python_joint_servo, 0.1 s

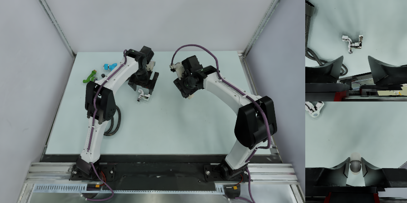R joints 25 101 82 -43 0 -14, 370 -141 116, 42 20 -88, 61 -78 12, 38. L joints -28 134 125 -71 0 -9, 407 83 88, 17 -10 -98, -32 -95 4, 85. Camera -124 11 853, 51 2 -86, 1 -100 -2
right.servo_j([0.432, 1.768, 1.423, -0.743, -0.003, -0.248])
right.gripper.move(0.038)
left.servo_j([-0.490, 2.331, 2.189, -1.235, 0.008, -0.164])
left.gripper.move(0.085)

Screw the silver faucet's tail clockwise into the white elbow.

right.gripper.move(0.000)
left.servo_j([-0.490, 2.332, 2.187, -1.248, 0.007, -0.161])
left.gripper.move(0.086)
